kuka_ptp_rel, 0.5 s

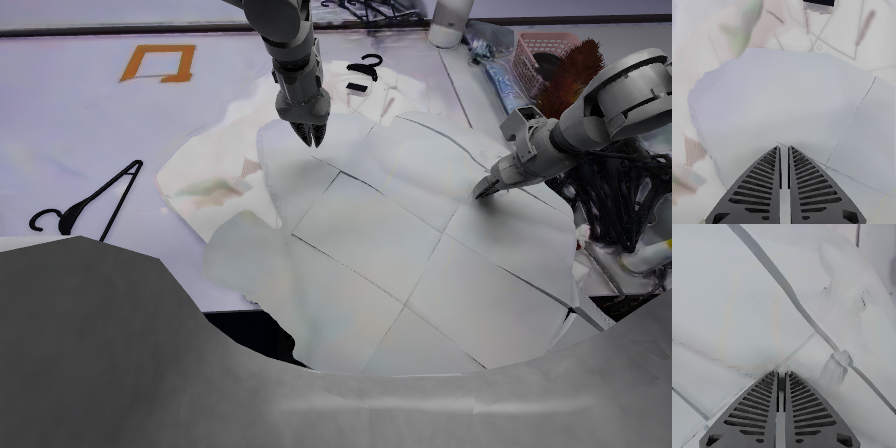R joints 63 -81 -160 -123 116 -39 -34, 285 -318 124, 27 5 -96, 21 -98 1, 7. L joints -44 33 130 -106 -160 22 49, 393 85 189, 27 -4 -96, -16 -99 0, 10. Base. Head 0 60. Camera -111 26 653, 51 1 -86, 0 -100 -1

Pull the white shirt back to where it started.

R: PTP_REL {A1 -0.40, A2 0.34, A3 0.02, A4 0.22, A5 -0.18, A6 0.46, A7 0.40}
R: GRIP(7.3)
L: GRIP(9.5)
